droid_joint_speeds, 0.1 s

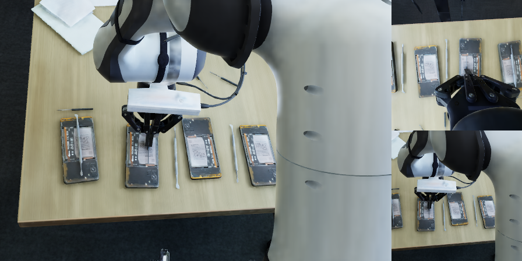R joints 13 42 -1 -117 8 142 5, 481 110 21, -30 1 -95, 3 100 0, 4. Camera -32 211 850, 53 -21 -82, -9 -98 19

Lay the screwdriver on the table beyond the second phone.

[0.09, -0.03, -0.02, 0.20, -0.35, -0.24, -0.50, 1.00]
